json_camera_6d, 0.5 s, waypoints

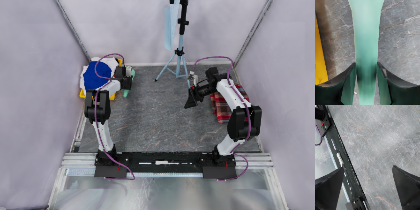R 173 -10 885, -80 31 52, 43 -31 85, 83. L -217 -136 1125, 7 -19 98, 99 15 -4, 34. Camera 957, -4 -49 -87
{"right": {"position": [0.173, -0.010, 0.885], "rotation": [-0.420, -0.900, -0.116, 0.431, -0.310, 0.848], "gripper": 0.083}, "left": {"position": [-0.217, -0.136, 1.125], "rotation": [0.141, -0.971, -0.193, 0.988, 0.151, -0.042], "gripper": 0.034}}

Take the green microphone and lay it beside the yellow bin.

{"right": {"position": [0.173, -0.010, 0.885], "rotation": [-0.420, -0.900, -0.116, 0.431, -0.310, 0.848], "gripper": 0.084}, "left": {"position": [-0.237, -0.126, 1.145], "rotation": [0.071, -0.983, -0.170, 0.997, 0.070, 0.011], "gripper": 0.000}}
